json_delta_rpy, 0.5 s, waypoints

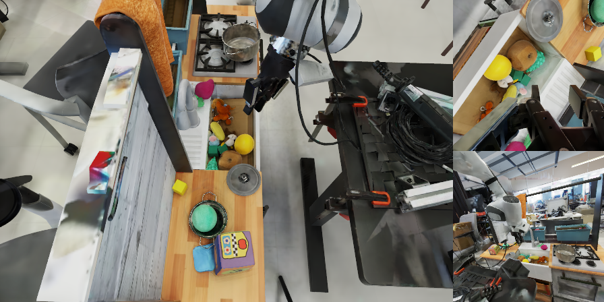R 564 -68 162, 35 33 -88, 65 59 48, 40. Camera 600 366 775, 4 -45 -89, -100 -7 0

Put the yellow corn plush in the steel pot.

{"arm": {"position": {"x": 90.2, "y": -98.3, "z": -143.9}, "rotation": {"roll": 4.6, "pitch": -5.9, "yaw": -24.0}, "grip": 0.46}}
